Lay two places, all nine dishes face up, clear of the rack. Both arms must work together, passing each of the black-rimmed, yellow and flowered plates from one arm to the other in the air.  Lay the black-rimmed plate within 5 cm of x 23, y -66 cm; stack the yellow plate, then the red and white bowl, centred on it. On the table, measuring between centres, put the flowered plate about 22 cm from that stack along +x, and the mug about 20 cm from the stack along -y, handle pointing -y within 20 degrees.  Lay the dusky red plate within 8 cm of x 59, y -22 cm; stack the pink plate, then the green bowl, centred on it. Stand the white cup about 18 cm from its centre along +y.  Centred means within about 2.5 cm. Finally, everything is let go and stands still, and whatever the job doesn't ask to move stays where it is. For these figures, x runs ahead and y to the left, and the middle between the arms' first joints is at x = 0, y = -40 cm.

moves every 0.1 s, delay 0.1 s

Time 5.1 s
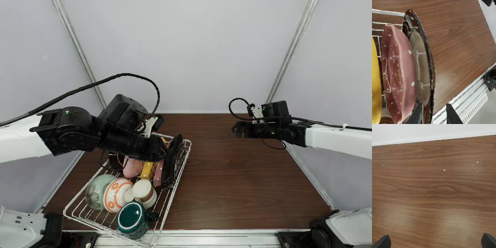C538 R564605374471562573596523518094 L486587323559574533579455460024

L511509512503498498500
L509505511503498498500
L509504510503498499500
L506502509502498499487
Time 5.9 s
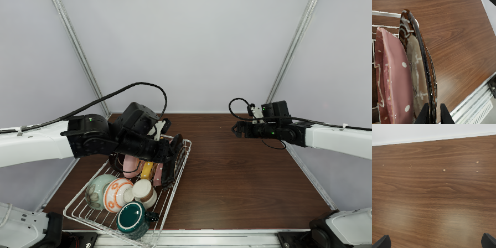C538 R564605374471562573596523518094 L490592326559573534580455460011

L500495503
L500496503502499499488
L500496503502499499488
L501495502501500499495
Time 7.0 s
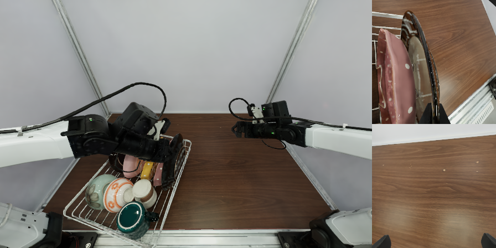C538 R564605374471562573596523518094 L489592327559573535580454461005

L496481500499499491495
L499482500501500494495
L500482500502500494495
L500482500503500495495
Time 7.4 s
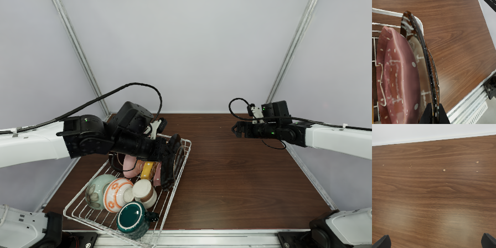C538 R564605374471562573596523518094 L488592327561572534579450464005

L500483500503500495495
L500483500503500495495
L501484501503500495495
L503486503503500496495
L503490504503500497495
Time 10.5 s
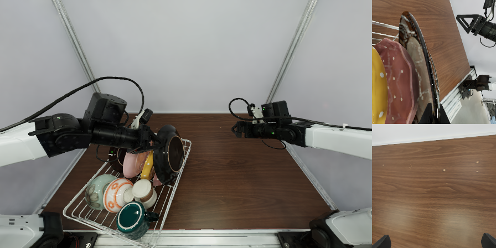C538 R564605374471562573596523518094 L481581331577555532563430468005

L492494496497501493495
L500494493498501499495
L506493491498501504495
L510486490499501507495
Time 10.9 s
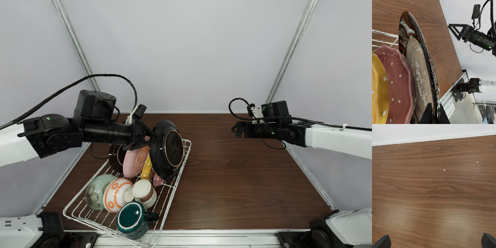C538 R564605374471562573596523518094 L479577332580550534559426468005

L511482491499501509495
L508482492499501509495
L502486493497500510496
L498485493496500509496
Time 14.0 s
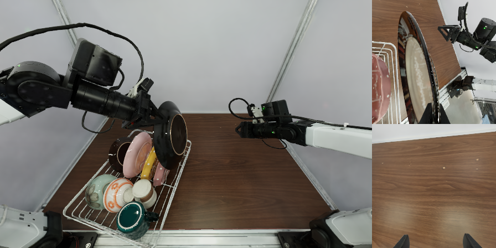C538 R563603373471564572595524517051 L490554330575558532566434464005

R496480496494500505493 L530503517511500512496
R497479494493500506500 L535504519512500514496
R498483495494500505500 L526504516511500512496
R499481493493500505500 L525510514512500513496
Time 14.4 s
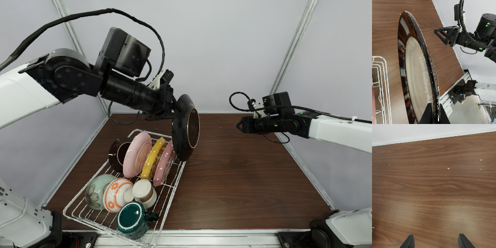C538 R562598373468565568594529517045 L503553334572560534569441457005

R500479491492501506500 L523513512514500515496
R500475491491501506500 L526512513515500516496
R500470488490501508500 L533517512518501518496
R500469483488501508500 L532523511520501520496
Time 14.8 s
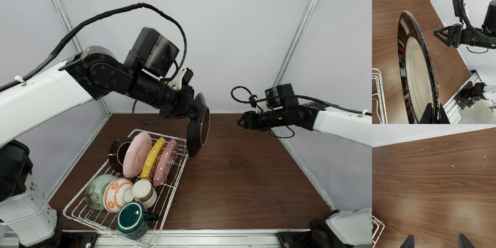C538 R561591371465568565593534515045 L514555335568563538572452449005

R501479484489501507500 L517521510517500518496
R501479481488501507500 L512523508518500519496
R501479478486501507500 L508521508520500520496
R500472474485502508500 L506519509524500522496
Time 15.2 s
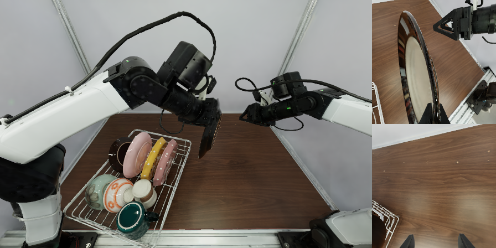C538 R561585367462571559591540512045 L522561334563566541574466441005

R499468473485502509500 L508520507526501523496
R499473469483502509500 L502522506526501525496
R499478467482502509500 L496521507527501526496
R498482467481502508500 L490517510528501526496
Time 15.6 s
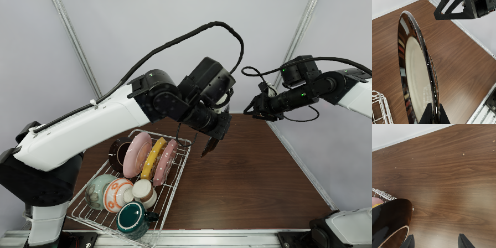C538 R560574362457573553588547507045 L529567332556567548573488432005

R496483467481502508500 L487514511529500526496
R494484468481503508500 L485514511529500527496
R491485469481503508500 L486516511529499528496
R488487469481502508500 L487515510529500528496
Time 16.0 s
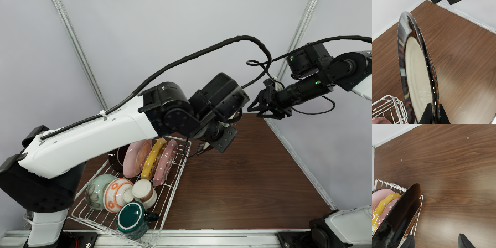C538 R559567355453576544584553498045 L529571329549566557567513427005

R486488471481502507500 L487516510529499528496
R488494476484501505500 L486516512524497524496
R487496478485501505500 L486515512524496523496
R488498480486501504500 L486512512523496522496
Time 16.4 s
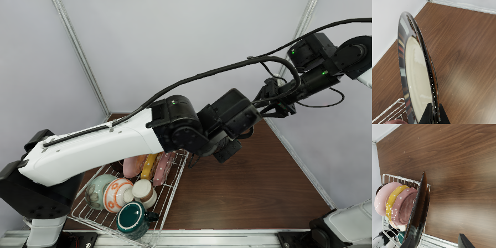C538 R556564349450579535581557488045 L530574327544563564557535426005

R486496482487501504500 L485511512523495522496
R489495486491500503500 L485509512520495519496
R490496487492500503500 L484508513519494518496
R491497487492501503500 L483508513519493518496
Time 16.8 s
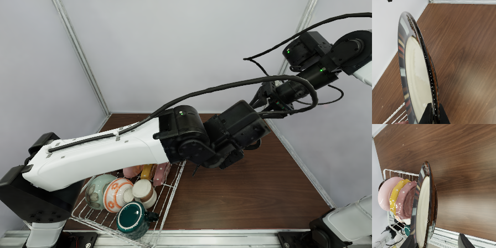C538 R553563346448580529580558483045 L531575326541561568552546428005

R490496487492500503500 L482508513519493519496
R489496488491500503500 L483509512520493519496
R489496488491500503500 L483509511519493519496
R491497489493500502500 L482507512518493517496
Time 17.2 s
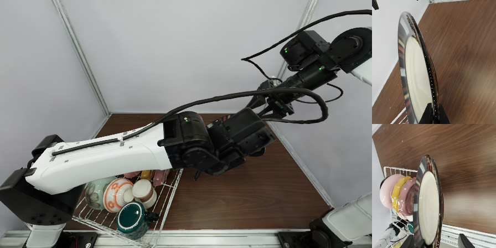C538 R551562345447581526579558479045 L532576325539558571546555430005

R494498490494500502500 L481505514516492515496
R496498491496500502500 L480504516514491514496
R497497493497500502500 L479504516514491513496
R497497493497499502500 L479504516513491512496
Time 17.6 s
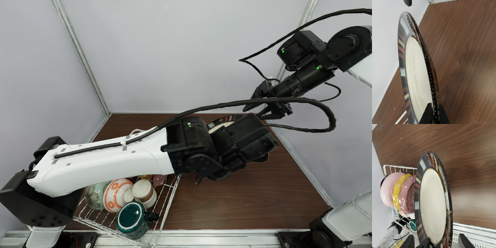C538 R550562344447582524578557476045 L532577324538557572544558431005

R497497493498499502500 L479502515513491511496
R498497494 L481497514511491509496
R498498496 L484492512510492506496
R499498497 L486490511509493504496
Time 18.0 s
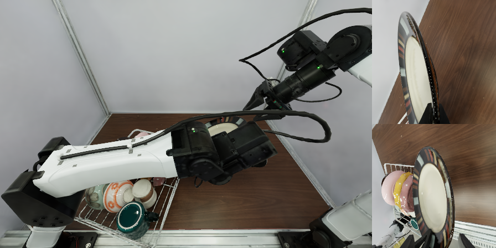C538 R549562343446581522578558476045 L530580326532557575540564434005

R500498498 L489490509508494502496
L492490507506495500496
L494492505504496500496
L496494503503497499496
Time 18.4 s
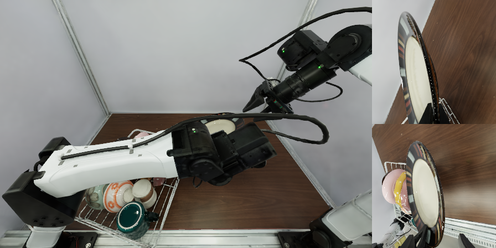C538 R549562342446581521577558476045 L528579328528554580541568440005

L498496502
L499497500
L500498500
L501498499
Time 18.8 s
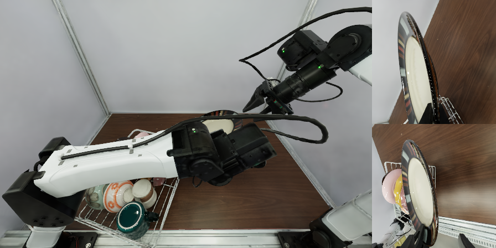C538 R549562342446581521577558476045 L527578328526552582541570442005

hold
L501498499
hold
hold
hold
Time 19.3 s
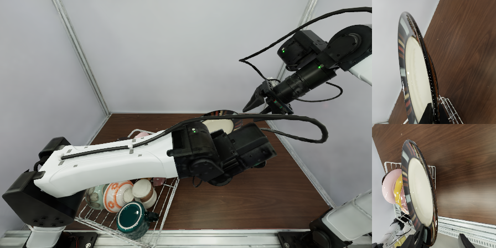C538 R549562342446581521577558476045 L527578328526552582542570442005

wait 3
R495508502
R490516504501500500500
R490515504
R489517506502500500500
R490515510503500501500
R491516509503500500500
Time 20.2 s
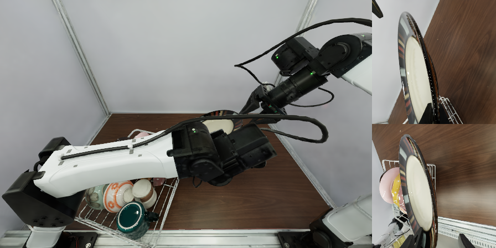C538 R546566342445581520578559477045 L527578328526552582542570442005

R491514508503501500500
R491511508503501500500
R492510507503501501500
R495509506
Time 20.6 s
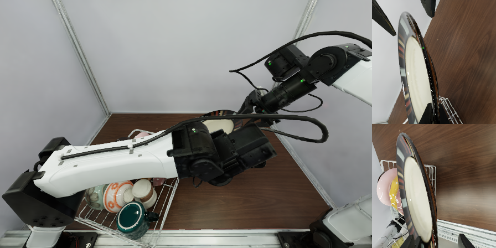C538 R544570343445581520578559478045 L527578328526552582542570442005

R495509505
R495509505
R494509505
R495508504
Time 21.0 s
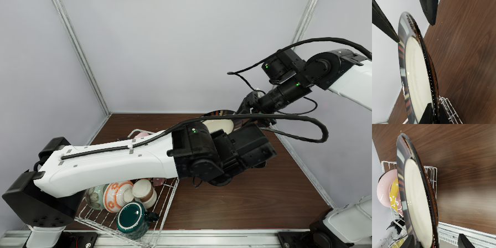C538 R542572344444580521577560478045 L527578328526552582542570442005

R497507503502501499469
R499505503502501499469
R500505502502501499479
R500504502
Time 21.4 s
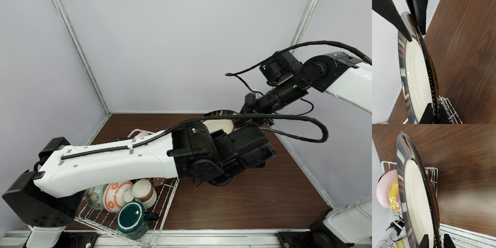C538 R541573344444580522577560479014 L527578328526552582542570442005

R500504502
R500503502
R500502502
R500501501500500500486
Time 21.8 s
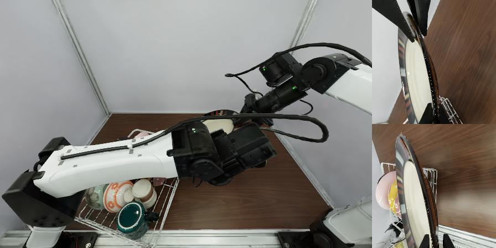C538 R541573345445580523577560479013 L527578328526552582542570442005

R500501500500500500486
R500501499499500500494
hold
hold
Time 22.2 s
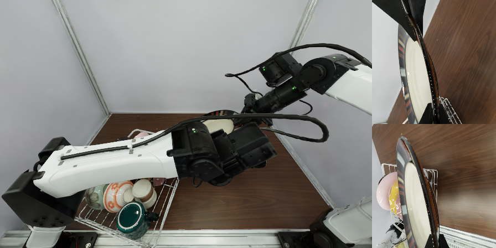C538 R541573345444580524577560478004 L527578328526552581543569442005

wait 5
L500500500500500500527
L500500500500500501527
L499501500499500501523
R497496503502498502496 L498508499498501503500
R497495504503498502496 L498510501498500503500
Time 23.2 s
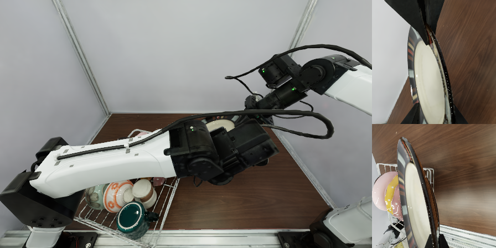C538 R542575344446581522578558476004 L528575328528550582544569443031

R497495504503498502496 L498510501498500503500
R497496504503498502496 L496505492498500503500
R497496504503499502496 L493499484498500503500
R497496503502499502496 L485491476495499500500
R498497504 L478485470493498497500
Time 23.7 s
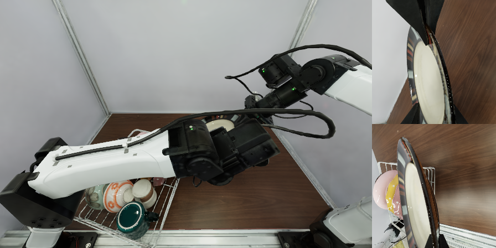C538 R541574343444580521577559478004 L527574326528551581545568442031

R500497505 L469485475488496493500
R500498504 L462484483484494490500
R505506503500501502496 L458490493480492488500
R509512501498500507496 L462508496475493490500
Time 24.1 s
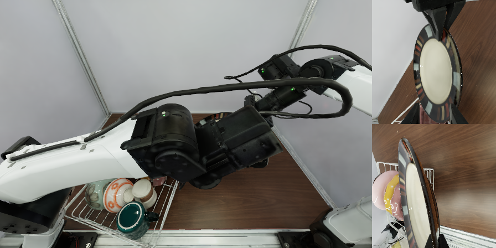C538 R542575344447582522579557479004 L518559320535551579558554439031

R514520498496500511496 L468531498472494494500
R518520495497500515496 L474544498470495496500
R517513490500499519496 L477550498469495497500
R512507487503497523496 L478547498469495495500
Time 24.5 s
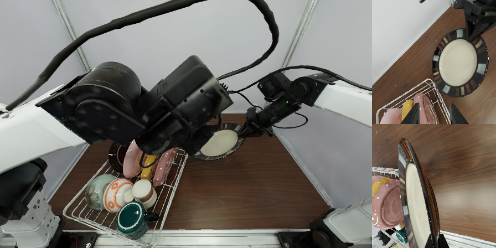C538 R550589345449584517579554471004 L507555322537558573570534437031

R501494489504495522496 L486543495475497498500
R500497489504495522496 L487543496475497498500
R501501488504495523496 L488544497474497496500
R499498488503496521496 L493546497477499499500
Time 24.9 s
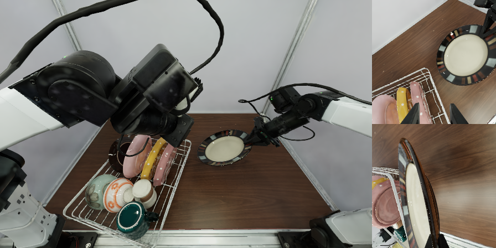C538 R556597343441579517573561470004 L499557324539566564577515438031

R504502485503498521496 L489546501475497497500
R503503487505497522496 L490543501474497494500
R499497488505497522496 L495543498477499497500
R503502487505498520496 L491544500476498495500
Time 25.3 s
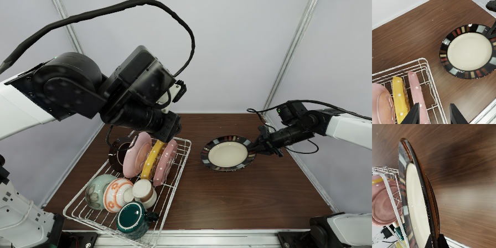C538 R561605340435573519567568469004 L492562328541572556581499442031

R502503488506498521496 L491545501475498492500
R498497489506497521496 L495545498477500495500
R503502489506499520496 L491544501476498493500
R503503491509499520496 L492543501475499490500
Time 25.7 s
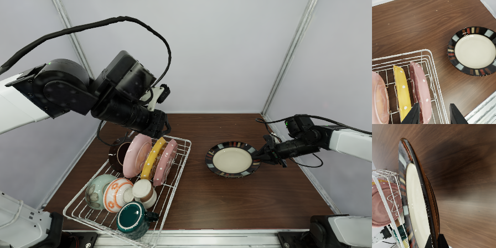C538 R567613338431569523562572468004 L484566332545574550585483449031

R499498492508499519496 L496545497477501493500
R503502490509500517496 L491544499476499491500
R503502492511500517496 L492542498477500487500
R501497492510499517496 L496542495478501490500
